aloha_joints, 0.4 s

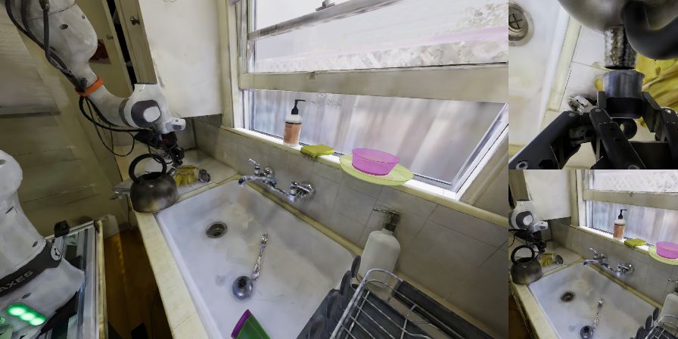R joints 42 5 -4 -143 2 161 17, 420 326 165, 16 15 -97, -31 94 10, 38. Camera 238 -462 500, 58 67 -46, 76 -65 1
[0.726, 0.091, -0.072, -2.488, 0.035, 2.817, 0.301, 0.43]

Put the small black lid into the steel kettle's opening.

[0.694, 0.166, -0.055, -2.379, 0.164, 2.649, 0.191, 0.00]
